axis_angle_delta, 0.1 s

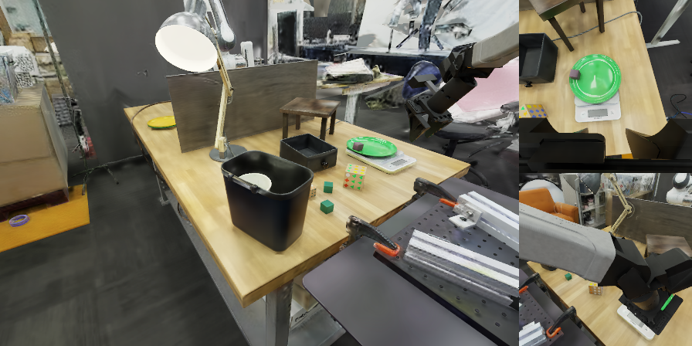R 411 -350 116, 54 -7 -84, -16 -99 -2, 73. Camera 93 506 433, 71 -50 -50, -59 -81 -2

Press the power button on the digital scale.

done
